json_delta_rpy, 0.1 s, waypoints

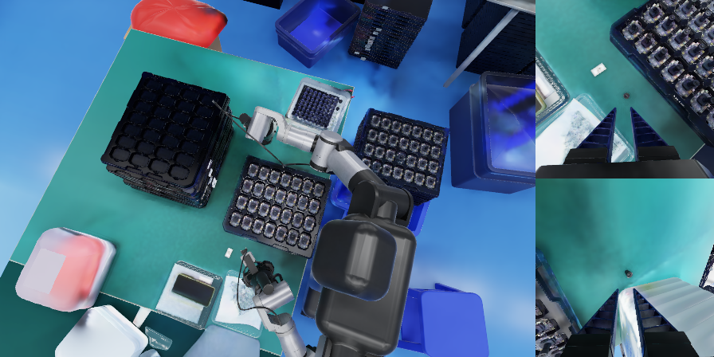R 402 -519 66, -1 -34 -94, -7 -94 34, 27. L 305 48 66, 39 -33 -86, -65 -76 -1, 27. Camera 228 58 1381, 10 -27 -96, -95 -30 -1

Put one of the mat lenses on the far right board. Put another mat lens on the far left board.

{"right": {"position": {"x": 1.0, "y": -2.0, "z": -1.5}, "rotation": {"roll": -0.3, "pitch": 0.8, "yaw": -0.4}, "grip": 0.25}, "left": {"position": {"x": -2.0, "y": -1.9, "z": -2.2}, "rotation": {"roll": 0.2, "pitch": 0.4, "yaw": -0.3}, "grip": 0.25}}
